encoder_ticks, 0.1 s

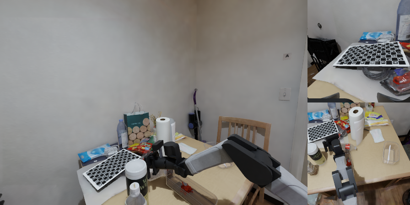R joints 8 149 108 30 -22 6, 670 162 84, 85 49 -18, 47 -87 -17, 74. Camera 164 455 525, 79 -60 -14, -61 -79 -4
2140,3743,3274,2384,1801,2111,74

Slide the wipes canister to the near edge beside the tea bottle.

2168,3845,3492,2288,1831,2117,74
